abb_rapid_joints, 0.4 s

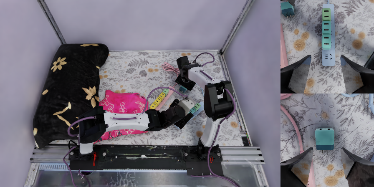R joints 13 110 79 -41 23 48, 405 -253 57, 38 -31 -87, -62 -78 1, 58. L joints -76 108 78 -3 -20 -15, 173 -193 141, 53 -68 -50, -79 -62 1, 61. Camera -181 3 952, 51 2 -86, 1 -100 -2
T_ROB_R: MoveAbsJ [12.8,110.0,79.5,-41.1,22.9,48.0], vmax, fine, tool0;
T_ROB_R: g_MoveTo 58.2;
T_ROB_L: MoveAbsJ [-76.4,108.0,78.1,-3.0,-20.3,-14.7], vmax, fine, tool0;
T_ROB_L: g_MoveTo 61.3;

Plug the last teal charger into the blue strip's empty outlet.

T_ROB_R: MoveAbsJ [13.2,113.3,74.5,-33.4,22.8,48.3], vmax, fine, tool0;
T_ROB_R: g_MoveTo 57.7;
T_ROB_L: g_MoveTo 62.2;
